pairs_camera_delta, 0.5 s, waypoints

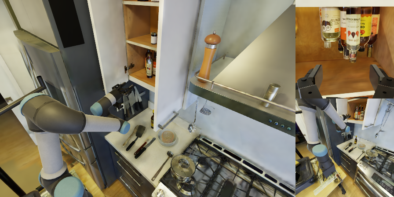R -139 -92 1035, 57 -57 59, -82 -34 47, 60. Camera 1154, 0 -81 -58

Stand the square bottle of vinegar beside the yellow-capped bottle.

position x=+86 y=-146 z=+77 rotation rx=-7.8 ry=-5.4 rz=+1.8 grip=-1
